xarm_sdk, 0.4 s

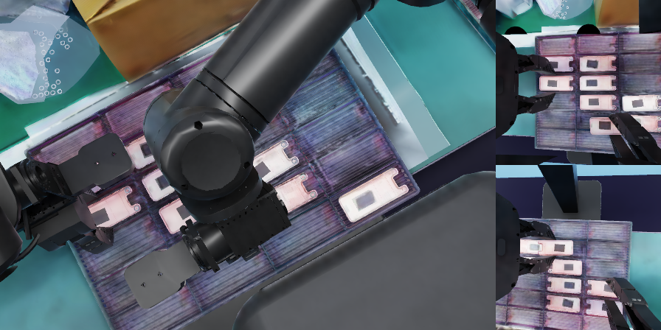R 184 40 39, 0 0 -100, 100 4 0, 43. L 298 211 35, 0 0 -100, -100 1 0, 50. Camera 154 35 755, 14 -8 -99, -49 -87 0
right.set_servo_cartesian([184.3, 39.7, 39.5, 179.9, 0.2, 92.3])
right.set_gripper_position(336)
left.set_servo_cartesian([297.7, 211.0, 34.5, -179.9, -0.1, -90.8])
left.set_gripper_position(398)

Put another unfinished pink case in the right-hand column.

right.set_servo_cartesian([184.1, -18.8, 49.1, 179.6, -0.1, 91.5])
right.set_gripper_position(254)
left.set_servo_cartesian([295.6, 204.2, 47.5, -179.7, -0.1, -90.8])
left.set_gripper_position(387)
